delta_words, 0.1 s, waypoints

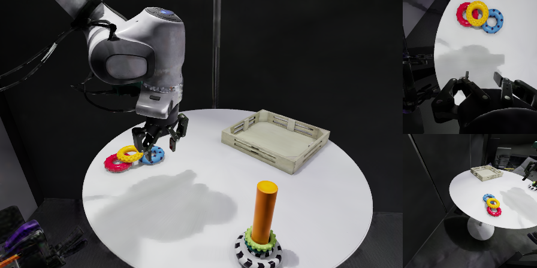R -108 376 578, -13 98 18, 80 0 60, 67. Camera 528, 0 48 87, 100 1 0

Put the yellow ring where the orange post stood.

R left 21 down 7 away 28 tipnear 1 ccw 1 tipright 2 close 1
